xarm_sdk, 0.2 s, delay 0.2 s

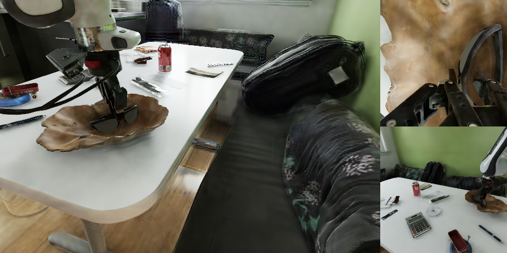R 539 -45 55, 9 -3 -100, 16 99 -1, 29. Camera 274 -522 328, 66 56 -51, 66 -75 4
arm.set_servo_cartesian([539.3, -45.4, 54.6, -179.2, 5.3, 170.7])
arm.set_gripper_position(279)

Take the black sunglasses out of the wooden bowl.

arm.set_servo_cartesian([545.9, -48.7, 47.4, -179.4, 5.9, 170.7])
arm.set_gripper_position(3)
